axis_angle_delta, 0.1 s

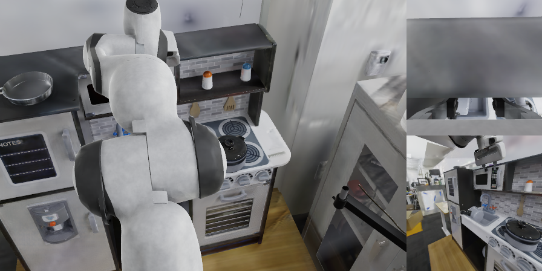R 718 -191 346, 41 -6 -91, -16 -99 -1, 50. Camera -194 58 991, 65 -32 -69, -42 -91 2

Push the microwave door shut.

position: 0.0 -0.2 0.4; rotation: -0.89 -0.39 -0.23 1.0; gripper: 5.2
